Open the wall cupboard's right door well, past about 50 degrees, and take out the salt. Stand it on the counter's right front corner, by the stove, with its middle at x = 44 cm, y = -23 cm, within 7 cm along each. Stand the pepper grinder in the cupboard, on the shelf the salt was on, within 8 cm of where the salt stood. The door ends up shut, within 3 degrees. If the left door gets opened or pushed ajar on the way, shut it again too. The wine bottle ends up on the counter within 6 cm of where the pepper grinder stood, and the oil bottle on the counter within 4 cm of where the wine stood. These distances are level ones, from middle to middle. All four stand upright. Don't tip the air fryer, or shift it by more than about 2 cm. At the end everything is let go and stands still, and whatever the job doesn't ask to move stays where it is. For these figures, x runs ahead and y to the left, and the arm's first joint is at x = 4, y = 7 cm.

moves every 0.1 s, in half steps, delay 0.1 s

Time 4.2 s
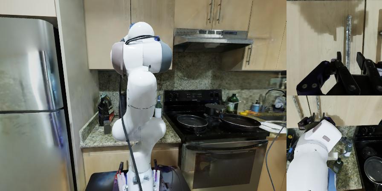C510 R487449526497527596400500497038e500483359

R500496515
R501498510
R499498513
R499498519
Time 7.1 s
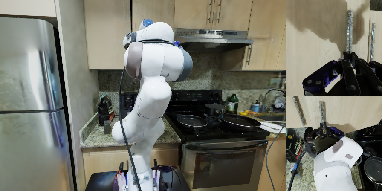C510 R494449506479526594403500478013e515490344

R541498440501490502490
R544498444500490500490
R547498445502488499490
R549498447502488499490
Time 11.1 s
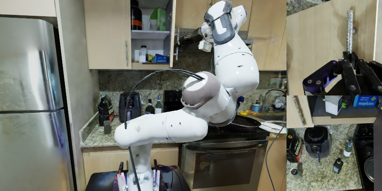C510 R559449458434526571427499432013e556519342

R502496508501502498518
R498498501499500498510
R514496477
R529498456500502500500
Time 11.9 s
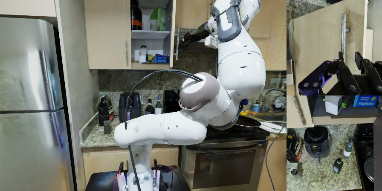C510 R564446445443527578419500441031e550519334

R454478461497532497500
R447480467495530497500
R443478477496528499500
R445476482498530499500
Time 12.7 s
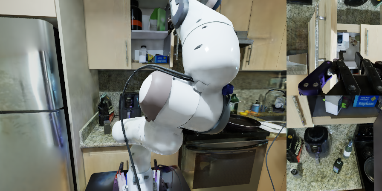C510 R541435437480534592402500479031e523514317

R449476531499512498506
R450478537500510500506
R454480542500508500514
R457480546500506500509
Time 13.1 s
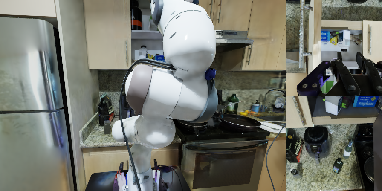C510 R530430445487534593401500486039e516508320

R460482551500502500516
R462482550500500500509
R463482554500498500515
R466482555500498500507
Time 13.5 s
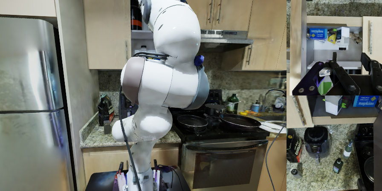C510 R522427456488535593401500487057e514502325

R469484561500500500513
R472486562500500500507
R474488561500498500514
R478490560502498501509
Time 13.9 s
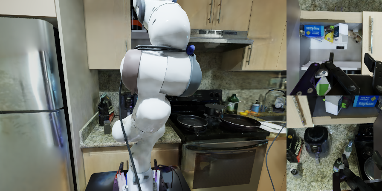C510 R516424469488535593401500487071e513496333

R482490561502500501513
R483492565500500500506
R481492566500498500510
R484492567
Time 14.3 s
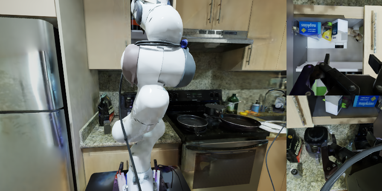C510 R512423483488535593401500487084e512491341

R489496565
R489494565
R489494565
R490496567
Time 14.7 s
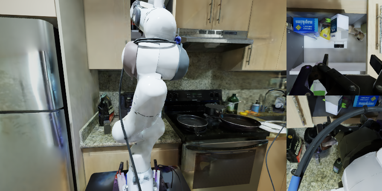C510 R510423497487534593401500487088e510486351

R492498567
R492496567
R494496566
R495496564
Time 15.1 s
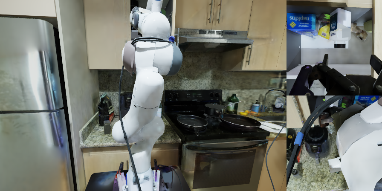C510 R508423511487534593401500487088e509483361

R497498540
R497498532
R498498530
R498498538
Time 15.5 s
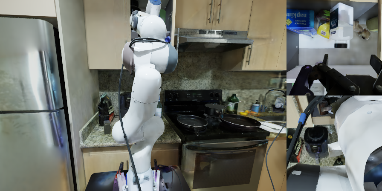C510 R508423519487535593401500486088e507482369

R497498532
R498498521
R499498517
R499498517
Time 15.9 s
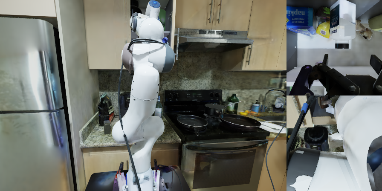C510 R507423525487534593401500487088e506481374

R498498515
R500500515
R498500515
R498498513
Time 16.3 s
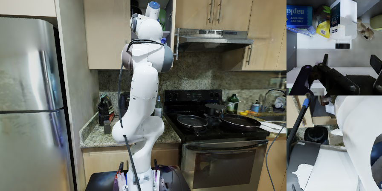C510 R507423528487535593401500487088e505481377

R498498507
hold
hold
hold
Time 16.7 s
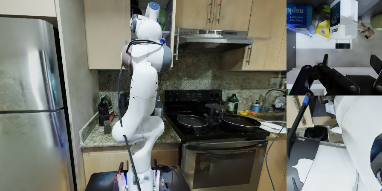C510 R507423528487534593401500486088e505481379

R496504524504500501500
R495510547511500501500
R492514569513500501500
R492514567513500502500
R493510562511500503500
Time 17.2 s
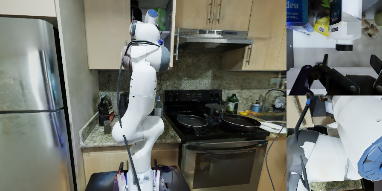C510 R505426540487527595401500487088e503481384

R493512562511500501500
R491512565506500500494
R492508558504500501494
R496502538
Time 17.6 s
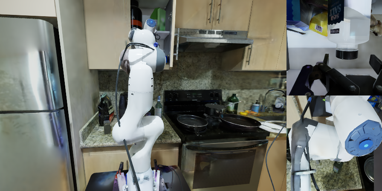C510 R504429553487522597401500487081e500482393

R497502528
R499504525
R498506530
R499502519
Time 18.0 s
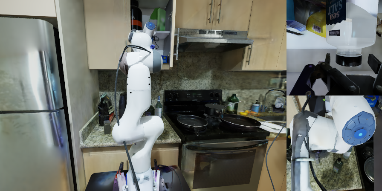C510 R503430559487521597401500487081e498483399

R499498504502500499460
R501498498500500500460
R502502499500500500460
R500502500500500500460
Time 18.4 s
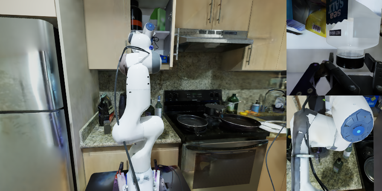C510 R503430560487521597401500487059e497484401

R500502500500500500460
R500502500500500500460
R500492500500500500460
R500482500500500500460
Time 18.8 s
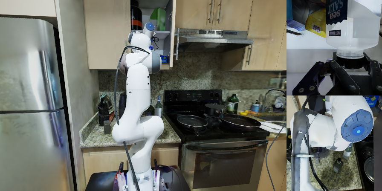C510 R503430560487521597401500487055e497484402

R500474500
R500468500
R502478499
R502488499
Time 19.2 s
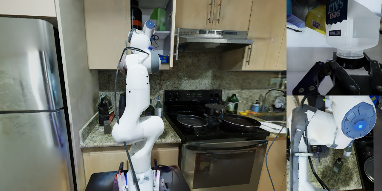C510 R503426560487522597401500487055e497485404

R501492498
R499492498
R499490498
R499490498
R499494498
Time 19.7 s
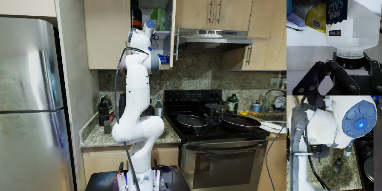C510 R503425560487521597401500487055e497485404

hold
hold
R504498470
R508498442
R507500438
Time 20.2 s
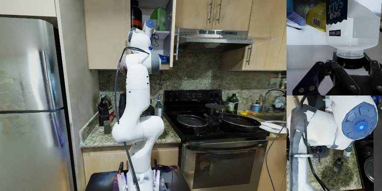C510 R504425554487521597401500487055e498484399

R504504441
R503506443
R501506429
R505506422
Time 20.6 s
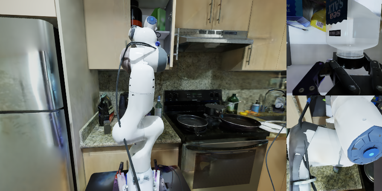C510 R505425541487521597401500487055e503481384

R503510429
R500512435
R499512432
R499514430500504500490
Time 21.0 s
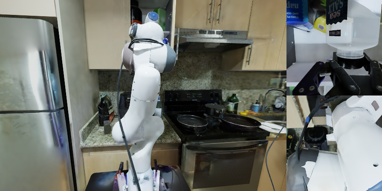C510 R506426527487521597401500487055e507482368

R497514430
R494518433
R495520433
R493522431499502498490
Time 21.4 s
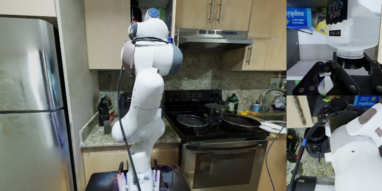C510 R506429512488521597401499488055e509485354

R491524432
R490528434499504498490
R488530437
R491536440
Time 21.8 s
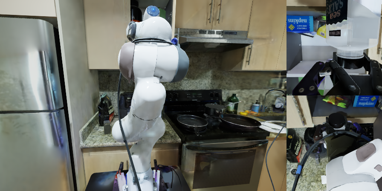C510 R504434498490521597401499490055e509491340

R496542443
R499546446
R501550452
R507556459
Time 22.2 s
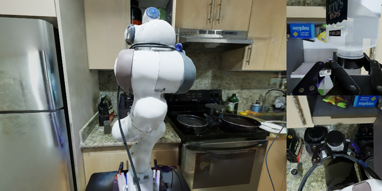C510 R504443487489521597401499489055e509498328

R511558464501498498490
R514560467501496498490
R517562472502494499490
R516562477502494499490
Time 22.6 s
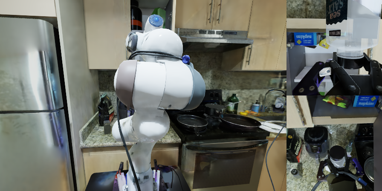C510 R507456481488521597401499488055e512507320

R517562479501494498490
R519562480499494498490
R522560483500494500490
R521560486502492499490
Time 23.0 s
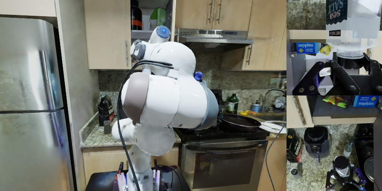C510 R512469477484521596401499484055e517515314

R520560488501492498490
R522562490501492498490
R523560492501494498490
R523562493501494498490
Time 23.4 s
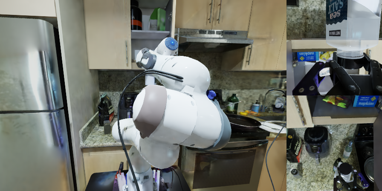C510 R518483475479521595402499478055e523524310

R524562495501492498490
R524560495502492499490
R524558495502492499490
R522560496501492498490
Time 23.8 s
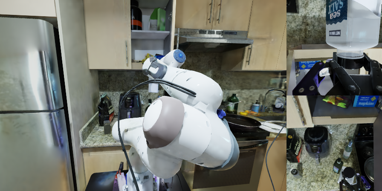C510 R524496474474521594404499474055e528532308

R524560495501492498490
R524560497502494499490
R522558498502494499490
R522560498501494498490
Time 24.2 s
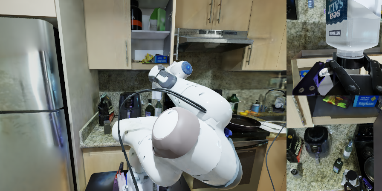C510 R530509474470520593405499469055e531539307

R524560497499494498490
R524560497499494498490e498520494
R523560500e496514495
R523560502501496498490
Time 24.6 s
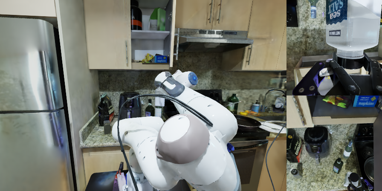C510 R536523474467521592406499466055e532544306

R521560502
R522558504502496499490
R520558505
R521558507e507500504
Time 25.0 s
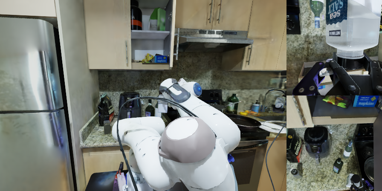C510 R542536475465521591406499465055e533546306

R521558509e508494506
R522560512
R522558512
R519554517501500498490
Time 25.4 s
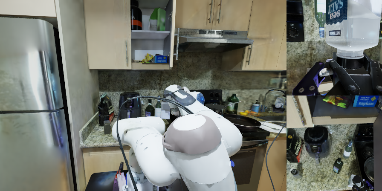C510 R548550477465521591406499465055e535546307

R520556519501502498490
R519556522501504498490
R519556522502506499490
R517556522
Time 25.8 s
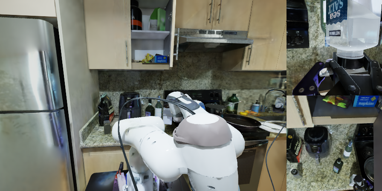C510 R553563481469521593405499469055e541548311

R514556521501504498490
R514556519501504498490
R511558518501504498490
R506558515502502499490
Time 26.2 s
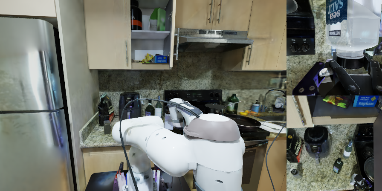C510 R557577484473521594404499472055e548550315

R508548512502502499490
R501526510e515514510
R496520507
R495520505
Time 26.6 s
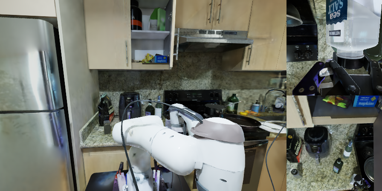C510 R559586486474521594403499474055e552554318

R497522503501500498490
R495510505
R493502504
R493500504
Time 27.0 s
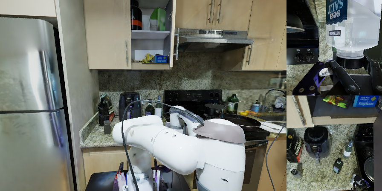C510 R560591487475522594403499475055e553555319

R494502502
R492504502
R492504502
R495504504
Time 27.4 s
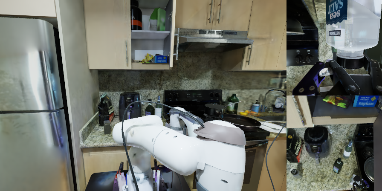C510 R560593487475521595403500475055e553557319

R495504504
R494504502
R492504502
R492504502
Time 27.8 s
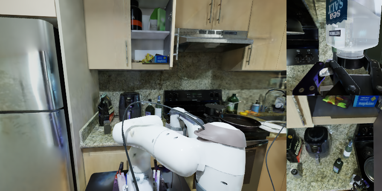C510 R560593487475521595403500475055e553558319

R492502502
R494502502
R494502500
R494502500
R494502500500498500526
R494502500500498500526
R494502500500498500526
R494498502500500500519
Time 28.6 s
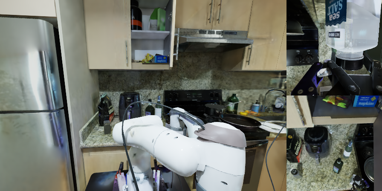C510 R560594487475521594403500474070e553557319

R498476484498500501510
R499458467498498499500
R485440446486492496500
R469432440476488494500
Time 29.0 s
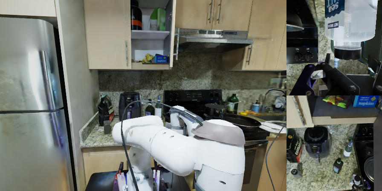C510 R559587482473524593404501472081e547549316

R452440455469486492500
R450450469470486490500
R455462482477486492500
R460470484477488494500
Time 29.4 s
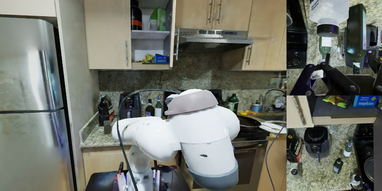C510 R549576474466545583407501462081e533530312

R454472486474488491500
R447468488471486487500
R442470487469486486500
R442472487471486485500
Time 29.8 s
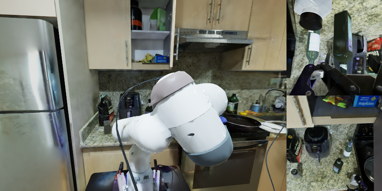C510 R538570472463563568412500452081e526519315

R441474490473488487505
R441478490475492486505
R438482488480496487500
R437482489482498488500
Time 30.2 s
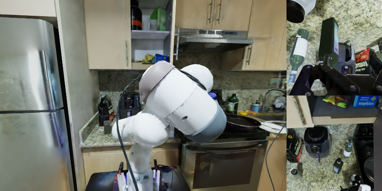C510 R525565470466578553416500446086e522513318

R436488487485500492500
R437488489486502494500
R433490490488504493500
R430492489490504493500
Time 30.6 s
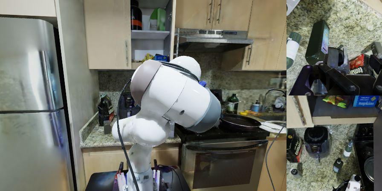C510 R511562468472585545415500447086e518510318

R430496489491506496500
R432496488493508498500
R432496488493508498500
R432498488495510497500
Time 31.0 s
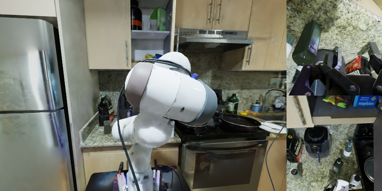C510 R497561466477588541413500451086e516509318

R432500488495512497500
R432502488496514499500
R430504489498514499500
R433504490499514498500
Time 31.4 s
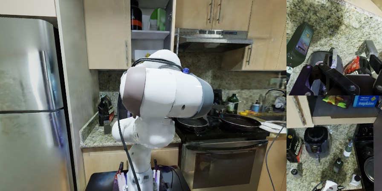C510 R483561464482590541409500459086e514509318

R433504490500514500500
R433504490501516502500
R433506490501516502500
R433510490500516500500
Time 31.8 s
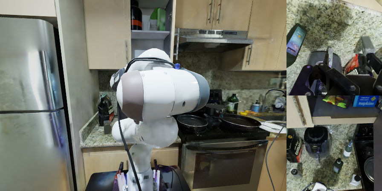C510 R469561462486589543405500470086e512508318

R433510492500518500500
R434508494502518499500
R432508494502518501500
R434510494502516501500
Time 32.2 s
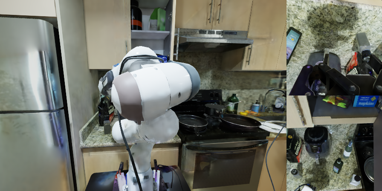C510 R455563460492589546402500483086e508505320

R432512496504516501500
R433512498506518500500
R436516502506518500500
R437516503508518500500
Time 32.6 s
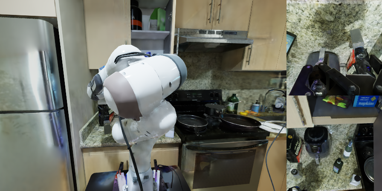C510 R441565459497587550400500495086e501502322

R435518506510516499500
R438520507512516499500
R442522514515516500500
R446522522516514498500
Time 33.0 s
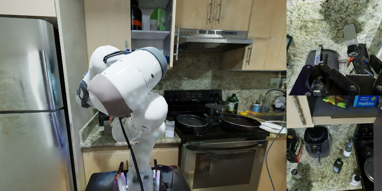C510 R427569461503582558400499506086e491501324

R467518516512508497500e446508501
R478518517512506499500e451514495
R480518518515506500500
R481522520516506498500
